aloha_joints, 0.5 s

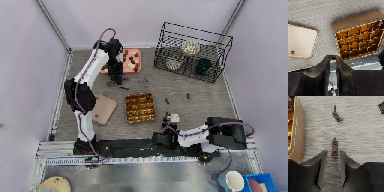R joints 84 85 21 -6 75 70, 174 -126 46, 97 -2 -25, -2 -100 -1, 25. L joints -18 117 115 -83 9 -16, 345 156 170, 3 -17 -98, -4 -98 17, 12. Camera -133 0 939, 45 2 -89, 2 -100 -1
[-0.321, 2.049, 2.015, -1.453, 0.155, -0.281, 0.13, 1.460, 1.489, 0.364, -0.107, 1.313, 1.226, 0.28]

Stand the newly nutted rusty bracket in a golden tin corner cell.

[-0.321, 2.049, 2.015, -1.453, 0.155, -0.281, 0.00, 1.411, 1.594, 0.290, 0.244, 1.293, 1.051, 0.41]
